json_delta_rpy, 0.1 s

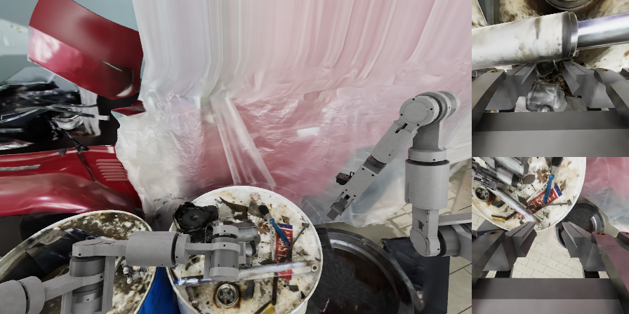R 558 -290 269, 15 16 -98, 71 -70 0, 41. L 526 21 22, 31 -3 -95, 1 100 -3, 42. Base. Camera 102 2 786, 82 1 -58, 1 -100 -1

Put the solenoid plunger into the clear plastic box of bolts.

{"right": {"grip": 0.54}, "left": {"position": {"x": 0.1, "y": 0.8, "z": 1.5}, "rotation": {"roll": 0.0, "pitch": -0.2, "yaw": -0.2}, "grip": 0.00}}
